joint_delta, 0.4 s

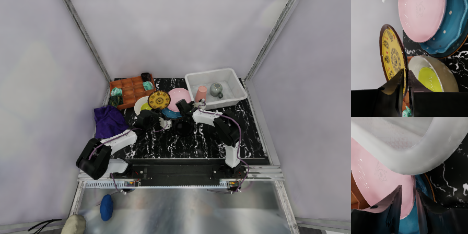R joints 40 113 70 -10 41 90, 422 -60 76, 78 -20 -59, -60 -51 -61, 20. L joints -31 75 31 23 5 76, 350 121 163, 76 -55 -35, -43 -3 -90, 4. Camera -178 15 971, 51 0 -86, 0 -100 0

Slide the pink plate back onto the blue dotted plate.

R490521505515480498480 L500500500500500500496
